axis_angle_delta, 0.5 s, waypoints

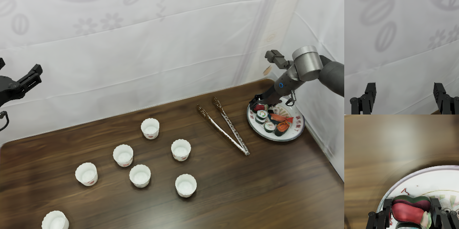R 533 -407 31, 24 12 -96, -22 -96 -17, 49. L 574 211 416, 82 -56 -14, -56 -83 0, 72. Camera 123 74 801, 52 -20 -83, -36 -93 0

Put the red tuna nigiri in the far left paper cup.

right position: 0.6 0.0 2.2; rotation: 0.10 0.26 0.96 0.3; gripper: 3.4
left rotation: -0.17 -0.61 0.78 0.1
